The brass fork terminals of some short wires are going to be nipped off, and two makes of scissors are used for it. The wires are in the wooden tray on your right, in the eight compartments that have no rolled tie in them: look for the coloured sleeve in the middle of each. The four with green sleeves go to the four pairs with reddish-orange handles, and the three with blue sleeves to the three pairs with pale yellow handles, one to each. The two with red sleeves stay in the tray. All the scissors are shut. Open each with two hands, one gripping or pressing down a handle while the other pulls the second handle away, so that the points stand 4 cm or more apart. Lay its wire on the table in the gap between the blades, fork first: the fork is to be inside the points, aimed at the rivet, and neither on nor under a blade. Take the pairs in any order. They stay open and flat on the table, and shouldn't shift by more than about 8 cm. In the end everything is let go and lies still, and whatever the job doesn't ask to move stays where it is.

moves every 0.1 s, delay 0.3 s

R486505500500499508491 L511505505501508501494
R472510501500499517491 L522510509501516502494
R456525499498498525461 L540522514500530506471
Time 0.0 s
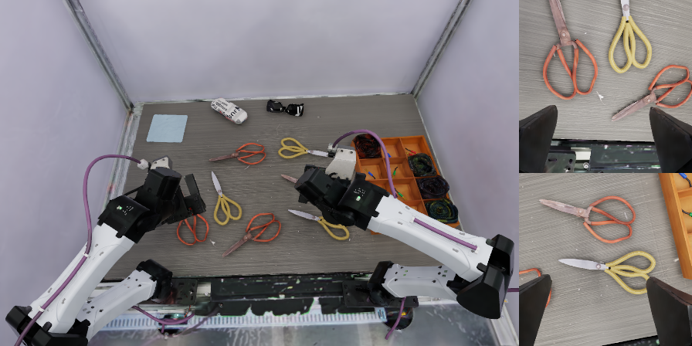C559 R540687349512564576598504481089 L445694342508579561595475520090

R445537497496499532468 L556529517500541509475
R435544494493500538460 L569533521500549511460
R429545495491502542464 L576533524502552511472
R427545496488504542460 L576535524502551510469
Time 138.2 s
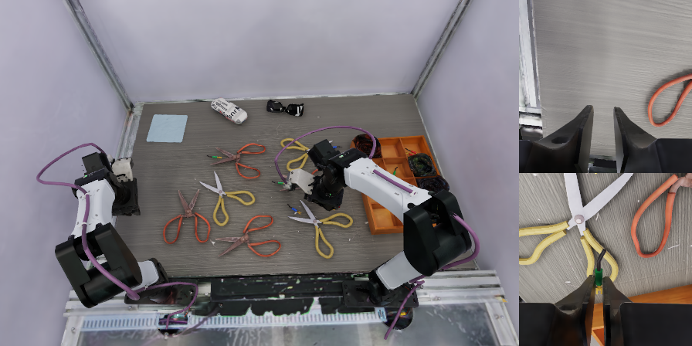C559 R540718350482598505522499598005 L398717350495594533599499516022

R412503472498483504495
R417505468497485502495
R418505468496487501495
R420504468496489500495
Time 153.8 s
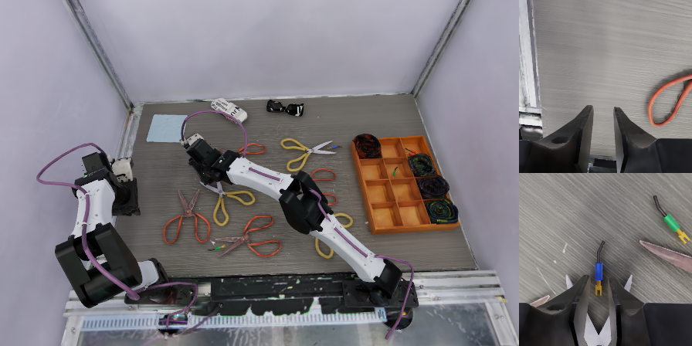C559 R447732391457574552577500564016 L398717350495594533599499516022

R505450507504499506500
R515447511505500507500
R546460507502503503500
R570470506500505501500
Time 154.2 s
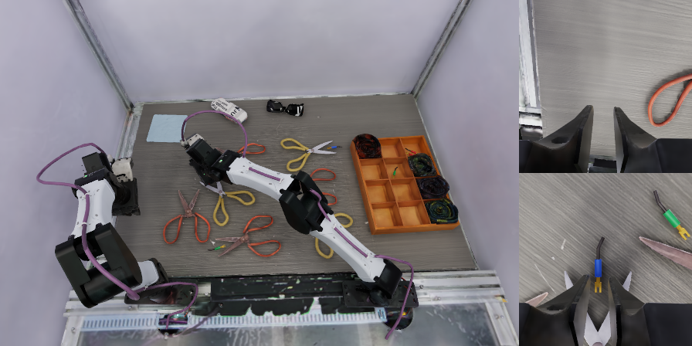C559 R447730390457574552577499564016 L398717350495594533599499516022

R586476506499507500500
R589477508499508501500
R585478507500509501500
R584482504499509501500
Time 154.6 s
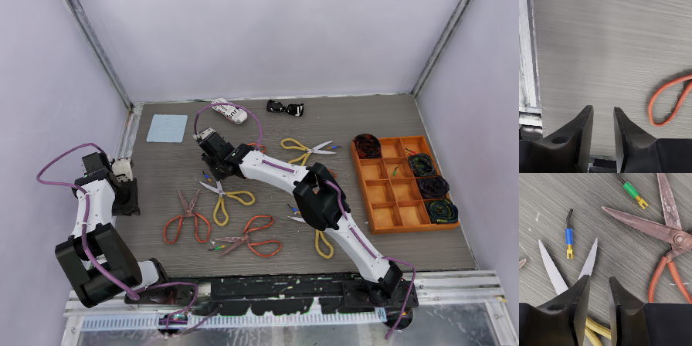C559 R463725390462577551580499560016 L398717350495594533599499516022

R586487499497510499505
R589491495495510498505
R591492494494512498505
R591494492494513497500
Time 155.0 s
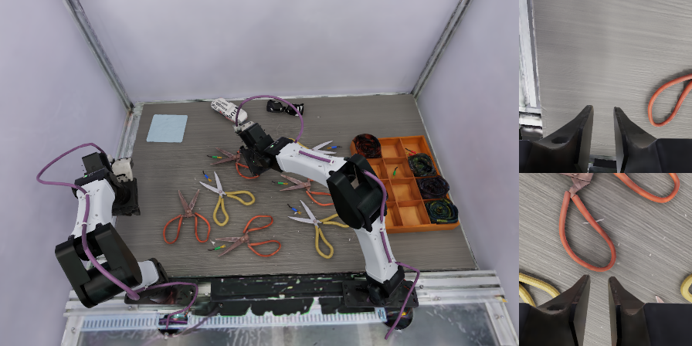C559 R493721391472580552587499549016 L398717350495594533599499516022

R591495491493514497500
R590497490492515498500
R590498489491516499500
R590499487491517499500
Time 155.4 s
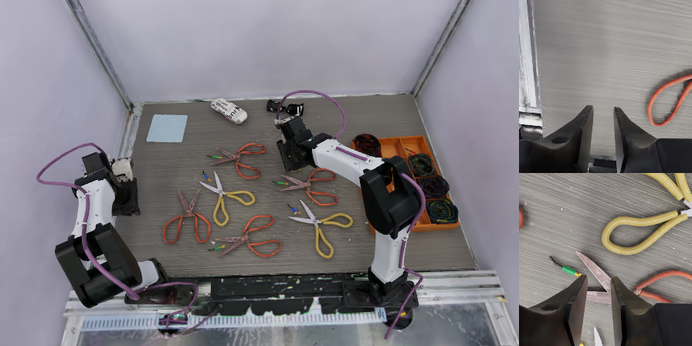C559 R523719391483583552594499534021 L398717350495594533599499516022

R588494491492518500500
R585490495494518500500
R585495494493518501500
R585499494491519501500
